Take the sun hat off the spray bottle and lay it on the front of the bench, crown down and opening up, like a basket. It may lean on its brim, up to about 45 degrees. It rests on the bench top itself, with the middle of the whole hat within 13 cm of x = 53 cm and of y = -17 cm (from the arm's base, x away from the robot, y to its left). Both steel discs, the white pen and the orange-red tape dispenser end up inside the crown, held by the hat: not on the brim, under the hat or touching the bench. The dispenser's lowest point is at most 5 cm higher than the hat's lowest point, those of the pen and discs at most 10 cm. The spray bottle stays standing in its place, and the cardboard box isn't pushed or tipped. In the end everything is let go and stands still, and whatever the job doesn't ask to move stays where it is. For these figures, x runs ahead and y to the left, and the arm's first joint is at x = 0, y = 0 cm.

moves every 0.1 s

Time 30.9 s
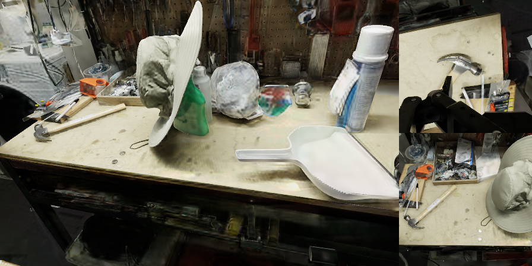C534 R353567408502599517411494546088e346460286

R513505495499501500493
R527510491498502500493
R540514487498503500495
R535511490
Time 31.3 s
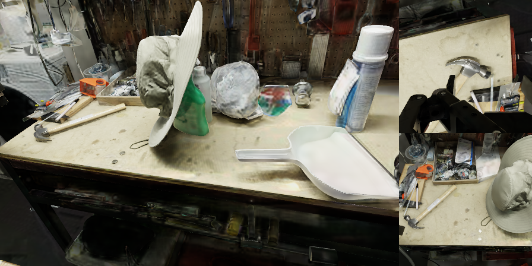C534 R358570406501599515413494549081e346460286

R538512490499502500493
R540512490499502499493
R545515488498502499494
R537511491
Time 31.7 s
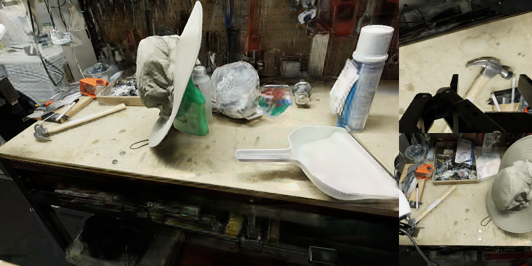C534 R369574402501599513415494552074e347460287

R538512490498501499493
R540513490498501499493
R546515488498502499493
R537512491
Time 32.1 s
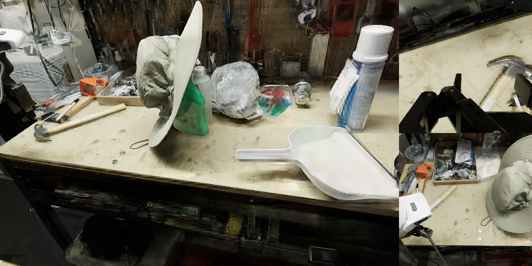C534 R379577398500599510416495555067e348459289

R538513490499501499492
R540514490499501499492
R545515487498502499495
R537512490
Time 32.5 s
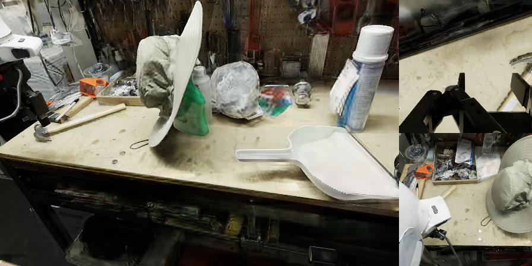C534 R387581395500600509418495557059e350459292

R538513490498501499494
R540513490498501499493
R547515489498502499494
R539511492
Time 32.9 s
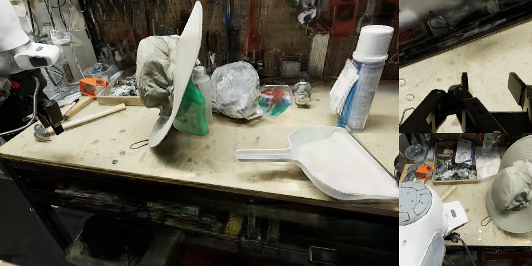C534 R397585391500600507420496560053e352459295

R541512492498501499493
R542512492497501499493
R548514490497501499494
R540511493
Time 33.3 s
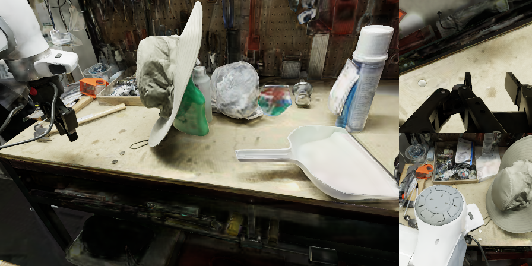C534 R409589387499600505422496562046e356458301

R541513493498501499495
R543515492497501499495
R545516491497501499500
R539514492498501498500
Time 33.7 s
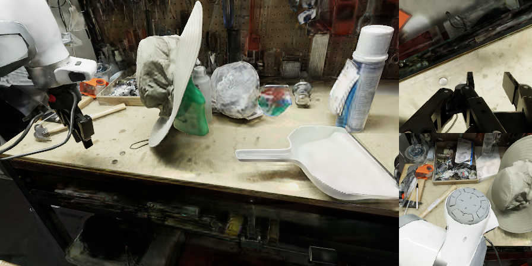C534 R418593384499600503424497565041e360459306

R536514494498500498500
R531512495
R529511496498500499500
R527509496
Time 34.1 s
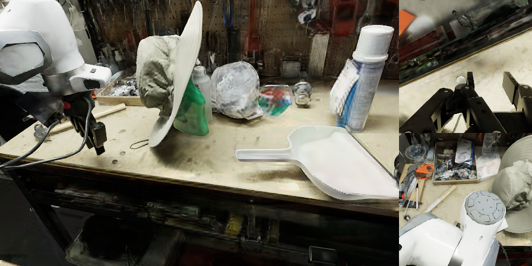C534 R425597382499600501425498566041e364460310

R524508496
R521507497
R519506498
R518505498
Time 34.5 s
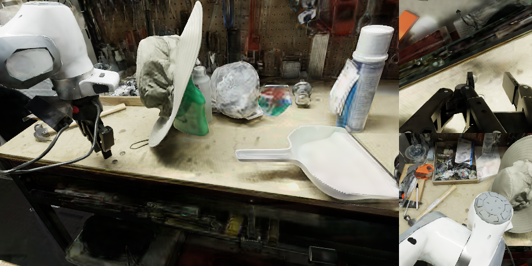C534 R429599380499600500425499566041e367460313

R517504498
R517504498500500499500
R515502499
R512501500
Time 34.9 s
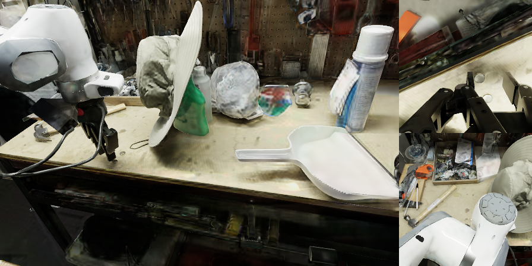C534 R431601380499600500425499567041e368461314

R510500501
R509499501
R508499501
R508499501
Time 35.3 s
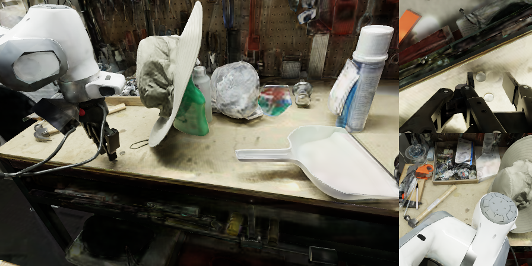C534 R432601380500600500425500567041e368461315

R507499500
R505500500
R503500500
hold
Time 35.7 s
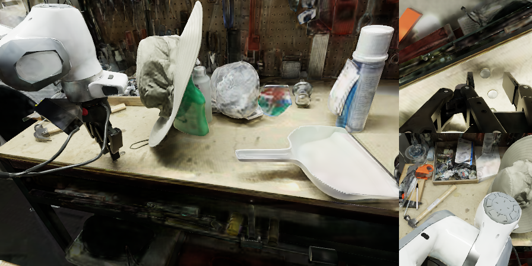C534 R434601380500600500425500566041e369461315

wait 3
R498504500
R498509500
R497513500
R497514500
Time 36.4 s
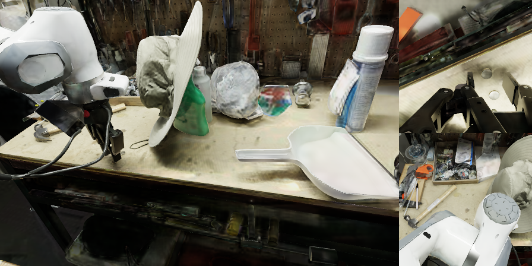C534 R434602380500600500425500566041e370461317

R496512500
R496510500
R496508500
R495507501
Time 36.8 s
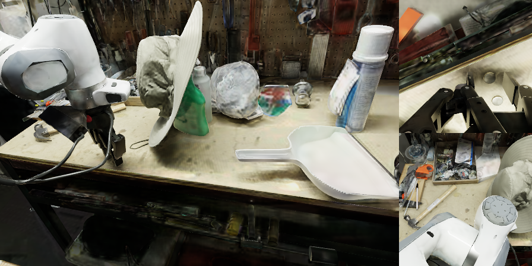C534 R434605380501600499425501566041e371462319

R495507501
R495507501
R495506501
R495505501500500501488
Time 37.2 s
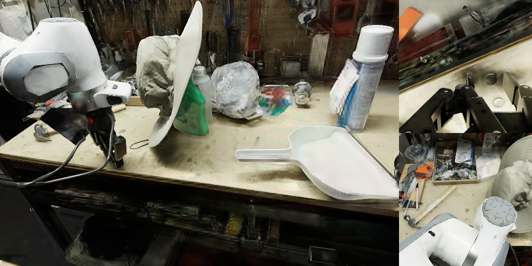C534 R435607380501600500425501566040e372463320

R494504501500500501488
R494505500500500501491
R493503499
R493503499
R493503499
R493503499
R493503499
R493503499
R493503499
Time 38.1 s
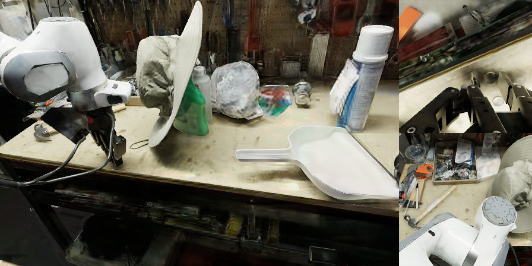C534 R435606380501600500425501566029e372463320

R493503499500500501470
R493503499500500501470
R493503499500500501473
R495503497500501501483
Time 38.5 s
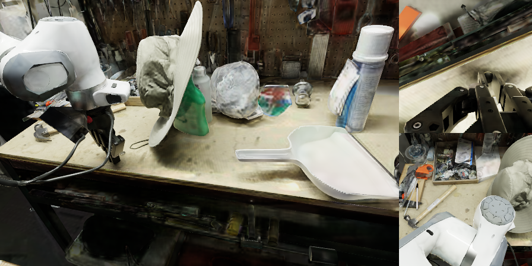C534 R434606381501600500424500565014e372463320

R497503496500501501486
R497503496499501501486
R497503496499500501486
R497503496
R497503496
R497503496
R497503496
R497503496
R497503496
R497503496
R497503496
R497503496
R497503496
R497503496
R497503496
R484496500499498501490
R471489504499496501490
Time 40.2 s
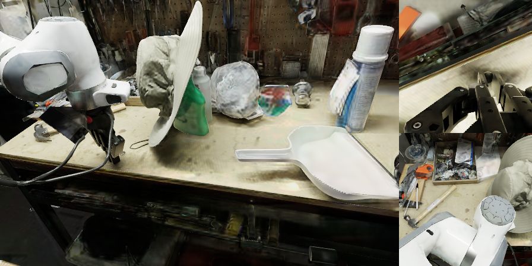C534 R433606381500600500424500565014e371462319

R459482507499494501490
R462481506499495500490
R460479507500495500490
R460478507500494499490
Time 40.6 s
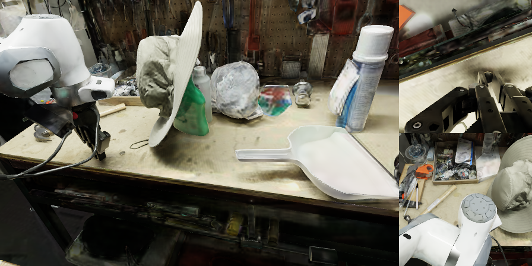C534 R422605385499600501420499559014e368461317

R456478508499493499490
R465481505499495499490
R464483505499495498490
R463485506499494498490
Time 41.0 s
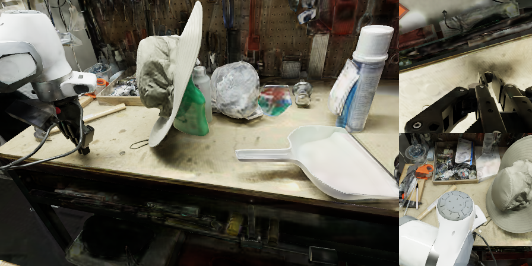C534 R411602388498600501415498553014e364460314

R458486507499493498490
R466487506499495498490
R464487506499495498490
R463487507499494498490
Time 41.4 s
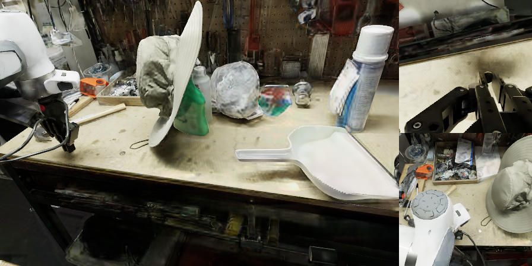C534 R399602392498600501411498546014e361459313

R458487509499493498490
R466487507499495498490
R465487507499494498490
R463488507500494498490
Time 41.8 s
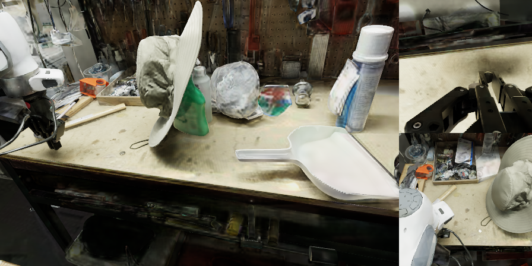C534 R388601396499600500408499538014e358459312

R459488509500493498490
R466488507500495499490
R465488508500495499490
R463488509500495499490
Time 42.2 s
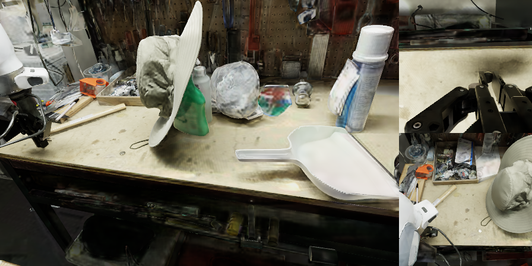C534 R377601399499600500405499530014e357459312

R457488511500494499490
R464488510500496499490
R463488511500495499490
R464489513500495499490
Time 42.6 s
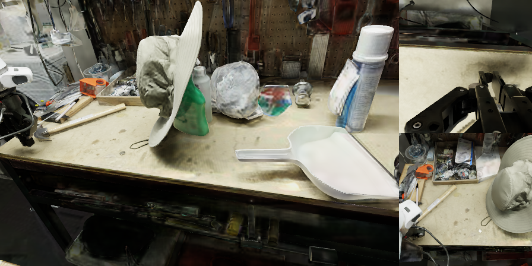C534 R365601401500600500402500522014e355459312

R464490514500495500490
R467491513499496500490
R475498511499497500490
R482504509498498500490
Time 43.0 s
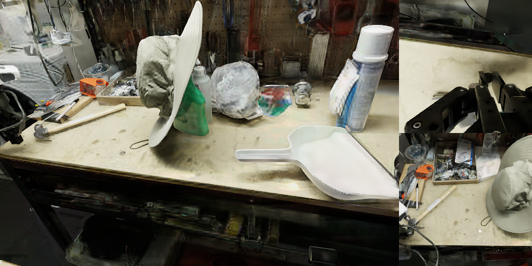C534 R356600404500600501401500515014e354459313

R487507508499499500490
R489508509499499500490
R491506511
R492505511501499499490
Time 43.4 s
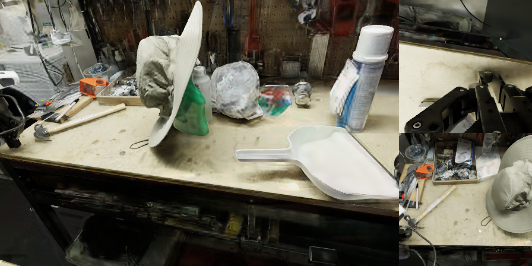C534 R353604403499600499401499513014e354460317

R493504512
R493503511501499499490
R494502511
R496500511
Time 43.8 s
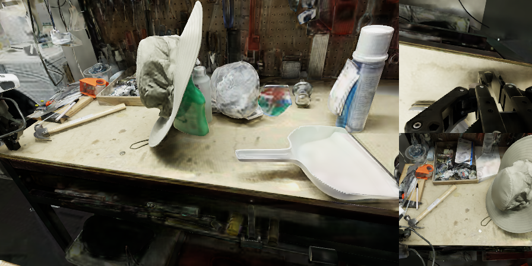C534 R351606404498600499401498511014e354460320

R498498510
R499497509
R500496509
R500496509
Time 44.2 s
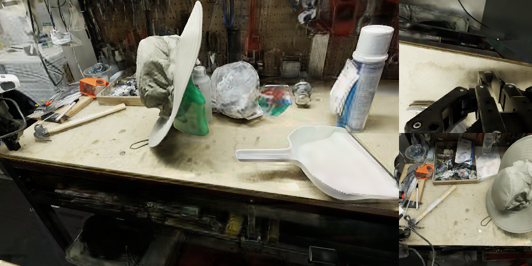C534 R351606405498600499401498511014e354461320

R500496509
R499497507
R499498505
R499499502
